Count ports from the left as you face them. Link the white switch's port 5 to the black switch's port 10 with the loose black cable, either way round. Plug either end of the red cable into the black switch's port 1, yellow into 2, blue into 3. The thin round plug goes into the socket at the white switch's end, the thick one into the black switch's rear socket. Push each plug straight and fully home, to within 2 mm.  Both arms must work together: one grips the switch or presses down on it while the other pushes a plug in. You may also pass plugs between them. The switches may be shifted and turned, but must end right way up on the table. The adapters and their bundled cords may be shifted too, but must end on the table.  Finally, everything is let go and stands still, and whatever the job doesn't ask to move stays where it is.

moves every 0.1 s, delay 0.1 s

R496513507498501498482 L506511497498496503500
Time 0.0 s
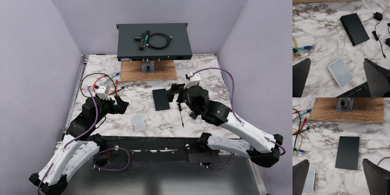C561 R538662352466533588594521528090 L465676341546534582586461468091

R493525515496502496482 L512523494497492506500
R489537522494502494487 L516534492496488509500
R491529520496502496500 L504530500496484508500
R489527520497502497500 L495528506498477508500
R489522521498502499500 L494526507499474508500
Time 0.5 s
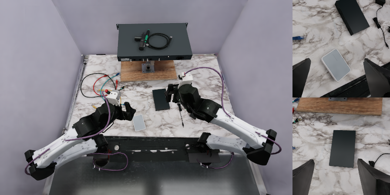C561 R535673356471542586596515524072 L473685336544542579589466469091

R487527526498503498500 L502531501499476509500
R490523522498502498500 L500526501499480508500
R489525521498502498500 L496526503500478508500
R489523522498502498500 L496525502501478507500
R488528527498503498500 L502526498501479507500
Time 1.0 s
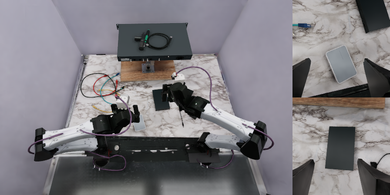C561 R532684362476549584597511521072 L478697335523552582597477487091

R491525522498502498500 L501517500502483505500
R491525522498502498500 L503515501502482504500
R490523523499502498500 L505511500503482503500
R488529528498503497500 L511514498503482504500
R490522523499502497500 L506511499503485505500
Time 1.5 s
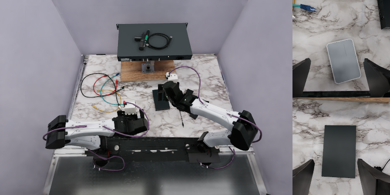C561 R528698369482556581598506518072 L482710332503558581599489504091

R489518525499502498500 L504513499503485505500
R488513529501502500500 L505513499504485506500
R485516535501503500500 L510519497503484509500
R487510530502503500500 L505514498503488508500
R489508533502502501500 L497502501504492505500
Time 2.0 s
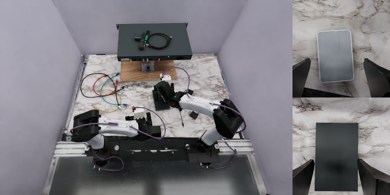C561 R526713375489564576599499516072 L489721329485560578598498521091

R489505539504501502500 L492490502504496501500
R489508548504502503500 L493487502504498501500
R491505538504501502500 L494488502503499502500
R492503536504500503500 L495488502503499502500
R492497535505499503500 L495489502503500502500
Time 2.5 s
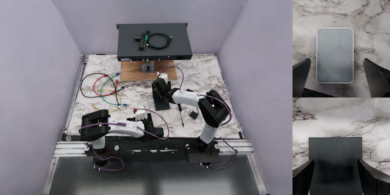C561 R525722385492567574599496514072 L489723329479559578596499526091

R491494540506500504500 L496491502503500502500
R493496538506500504500 L497493502503501502500
R494495528505500503500 L498495503
R494492525505499503500 L500497502
R493489524505500503500 L501498502
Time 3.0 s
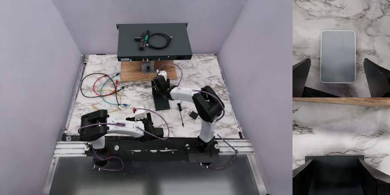C561 R524725393491566575599497514072 L488720329478557579596500526091

R495490525504500502500
R496491524504500502500
R497491523504500502500
R497492521504500502500
R497491521504500502500
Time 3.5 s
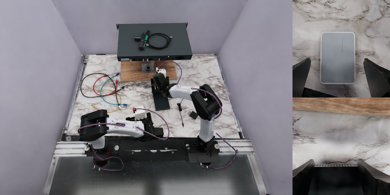C561 R523725398490565575599498514072 L488720329478557580596500526091

R497491520504501502500
R497489517504501502500
R497489515504501502500
R497490513504500502500
R498490512504501502500
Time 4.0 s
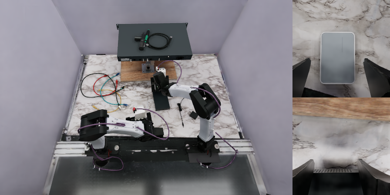C561 R523726400490565575599498514072 L488720329478557580596500526091

R498491512504501502500
R498491512504501502500
R499493509
R500497505
R500499501
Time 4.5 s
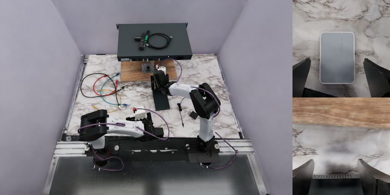C561 R522723403490562577599499514072 L488720329479557580597500526091

hold
hold
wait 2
R500504499496500499500 L499509501
R500508499493500498500 L499516503
R500510499490500498500 L498523504
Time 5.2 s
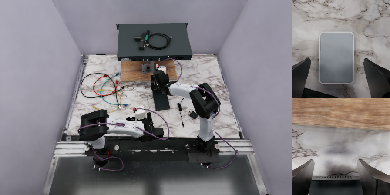C561 R522723404489562578599500514072 L489720330480557580597499526091

R502513496488500498500 L494528504
R504513493488500498500 L491526504499500503500
R504513492488500499500 L492524503
R503512491489500499500 L493520503
R503511492490500500500 L493520502
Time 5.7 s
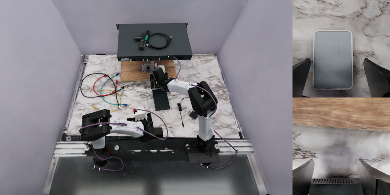C561 R521725405491569572599498515072 L489725331482557580597496525091

R503510492491500500500 L492520502499499503500
R502509492492500500500 L491519502499499504500
R502510493490501500500 L491516501499499504500
R501512494488501499500 L490513500499500504500
R502511494489501499500 L490512500499500504500
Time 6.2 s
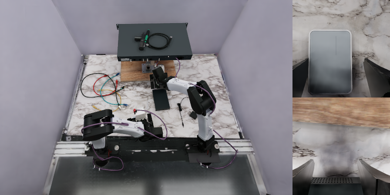C561 R521727405491573567599498515072 L490728331482557580597495525091

R503510492491501499500 L490511500499500504500
R504508489493501500500 L490510500499499504468
R503505490494501500500 L490509499499499504467
R502504492496501501500 L491508499499499504476
R502504493496501501500 L492507499499499504489
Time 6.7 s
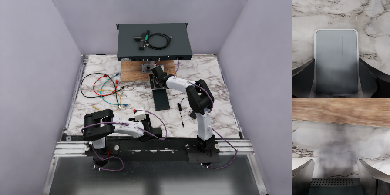C561 R521729405492577563599498515072 L489729332482557580597496525070

R502503495497501501500 L492507499499499504489
R502502496 L493507499499499503489
R502501497 L493507498498499503490
L493507497498499503490
L493507497498499503490
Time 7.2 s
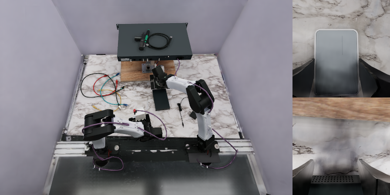C561 R522730403492579561599499514072 L489729332482556581597496525070

L493507497498499503490
L493507497498499503490
L493507497497499503490
L493507497497499503490
L493507497497499503490
L492492497497500503490
L491477497497501503490
L490469497497502503490
R502500491499500499500 L487463499496507502490
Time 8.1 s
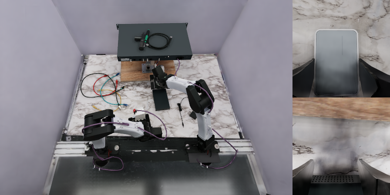C561 R522730403492579561599500514072 L487728332480556581597499525070

R503500482498500499500 L487461501496512499490
R507500475496504499500 L481469503495518499490
R508494473495507500500 L475479503494523501490
R509492472494510500500 L477486504493527502490
R510494469493512500500 L483487504493530502490
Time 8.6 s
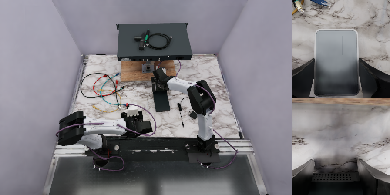C561 R525731398494582558599500510072 L476718334490559580599501511070

R511497466493514499500 L488487505494532501490
R513499464492516499500 L490487504494534500490
R513500463491517499500 L490487504494535500490
R514501463491518499500 L492486503495536500490
R514501462491519499500 L494486502495538499490
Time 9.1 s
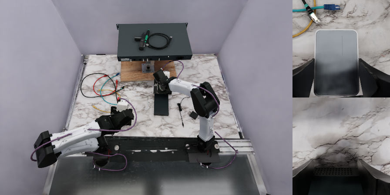C561 R528730389501586552600502494072 L463715336509566575599503485070

R513501461491520499500 L495486501495540499490
R512501460492520499500 L495486501495541498490
R511500461493520499500 L496485499496543497490
R510500460494520498500 L509481498500537495490
R509499461494520498500 L520476500504531493490
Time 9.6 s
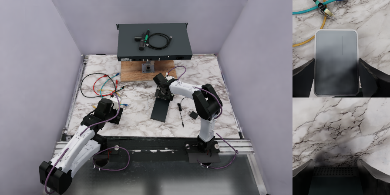C561 R532731378510590543596503471072 L449716338524576561592502461070

R508499462495520498500 L529476501507525493490
R508499461496520498500 L524477503507517492490
R507499462497520498500 L520477506508511493490
R506498462498520497500 L518477507507509493490
R504498463498521497500 L515479507507506493490
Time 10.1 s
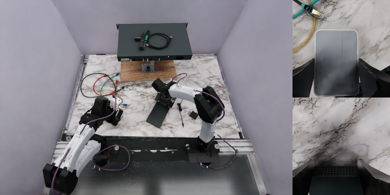C561 R532731367518592535587502451072 L452715336536576554583500444070

R504498463499521497500 L511485506505504494490
R504499465499520496500 L507492504503502496490
R505498468499518496500 L503496503
R506498472499516496500 L501497503
R508498480499511496500 L500498502
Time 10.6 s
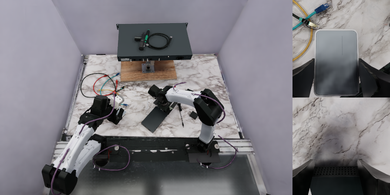C561 R530731356524592530574503433072 L456710338543572554579498439070

R508498482499509496500 L499499502
R507497483499507496500
R505497481499507496500
R504497480499506496500
R505498481498506496500
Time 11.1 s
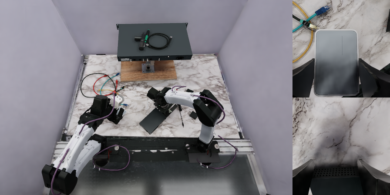C561 R530731353527592528566503425072 L456710338544571555579498439070

R505498482498506496500
R506498485498504496500
R506498487498502496500
R506498488498501496500
R506498489498500496500
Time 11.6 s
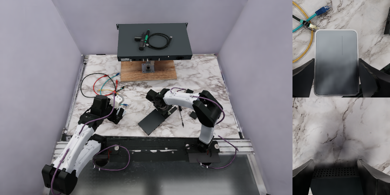C561 R529731350529592527561504421072 L456710338544571555579498439070

R506498489498499496500
R506498490498499496500
R506498491498499496500
R506498494498500497500
R505498497
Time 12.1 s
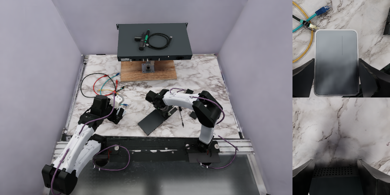C561 R530731348531592525562501421072 L456710338544571555579498439070

R503498499
hold
hold
R499500502
R499501502
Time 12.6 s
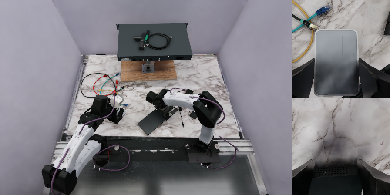C561 R531730347532592524561499421072 L456710338543571555580499439070

R499501502
R499501502
R499501502
R499500502
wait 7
R502487503
R505473505
R504461503501496500500
R504452500502493500500
R504462492502486499500
R503475486503480497500
R502488482503474496500
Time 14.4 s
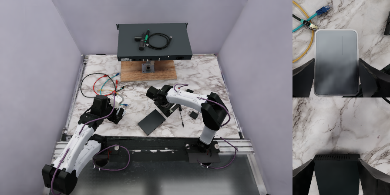C561 R530719348527592529566504425072 L456710338543571555580499439070

R500497480503471495500
R499501481504470495500
R496500485506470497500
R494500487506470498500
R493499487507470499500
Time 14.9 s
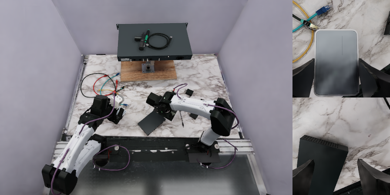C561 R529717340519590538587502451072 L456710338543571555580499439070

R492499488507470499500
R492500488507470499500
R491500488507470499500
R491500488507470499500
R490499487507470499500
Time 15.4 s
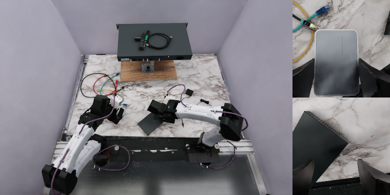C561 R527717334504588546599504484072 L456710338543571555580499439070

R490499487507470500500
R489500487507470500500
R489500486507470500500
R487500485507469501500
R486500484506469501500
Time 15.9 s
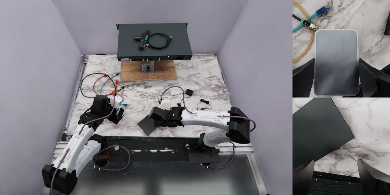C561 R525717328488586550598502520072 L456710338543571555580499439070

R486500483505469501500
R485500482504469502500
R485501481504469502500
R485502481504469502500
R486501485503476502500
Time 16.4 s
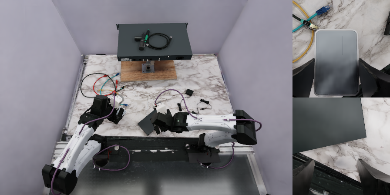C561 R522717322472583548586499552072 L456710338543571555580499439070

R487505489502482503500
R489508492501487503500
R491511493500490503500
R491510493500491503500
R489509493500491504500
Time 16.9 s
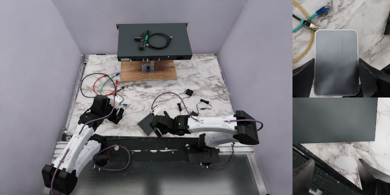C561 R521719320465582545576496565072 L456710338543571555580499439070

R489509493500491504500
R490509493500492504500
R491506494499494504500
R491504494499495504500
R491502495499496503500
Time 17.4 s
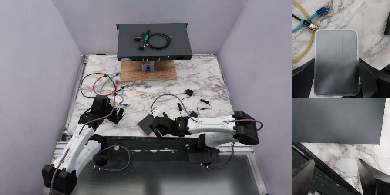C561 R520721319462582543572496569072 L456710338543571555580499439070

R492502495499496503500
R493503495499497503500
R493503495499497503500
R494503496499497502500
R496502498
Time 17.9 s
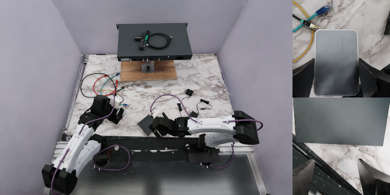C561 R519721318460581542571498571072 L456710338543571555580499439070

R498501499
hold
R501502500
R502502500
R501502500
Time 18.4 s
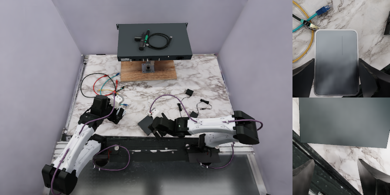C561 R518721318458581541569500572072 L456710338543571555580499439070

R501502500
hold
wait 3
R496504497500505500500 L497500499
R491508493500509501500 L493500497
R491515494500509501500 L491500496
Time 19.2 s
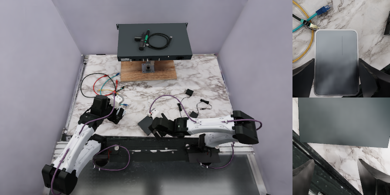C561 R518723316459582540569499572072 L455710338543572555580499440070

R492517500501508502500 L490499495
R494517507502507504500 L492499494501503500490
R496520508503506504500 L493500493501504500490
R496513507502505504500 L497500494501505499490
R494504507503505504500 L501500495500505499490
